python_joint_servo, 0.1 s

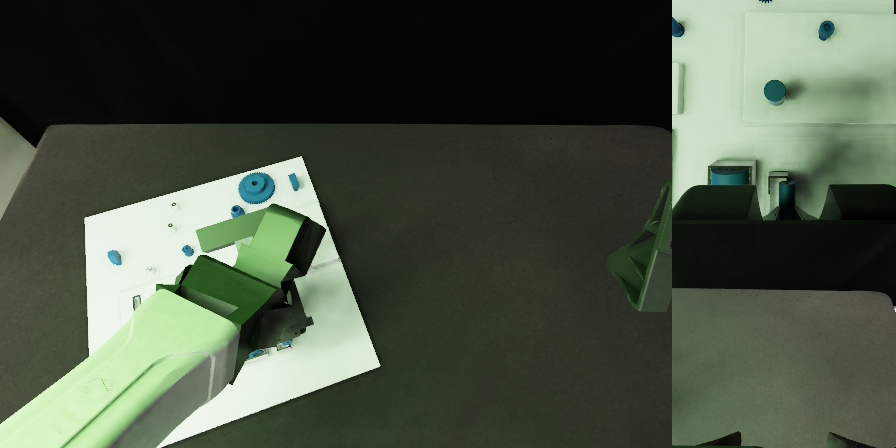R joints 0 73 72 -42 0 0, 336 -253 232, 73 -1 -68, -1 -100 1, 74. L joints -24 102 67 -38 -15 -42, 324 120 39, 36 12 -93, 35 -94 1, 11. Camera 201 32 567, 47 3 -88, 1 -100 -2
right.servo_j([0.000, 1.270, 1.262, -0.741, 0.004, -0.004])
right.gripper.move(0.074)
left.servo_j([-0.419, 1.784, 1.165, -0.663, -0.256, -0.739])
left.gripper.move(0.011)

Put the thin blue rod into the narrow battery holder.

left.servo_j([-0.418, 1.768, 1.166, -0.684, -0.268, -0.730])
left.gripper.move(0.000)
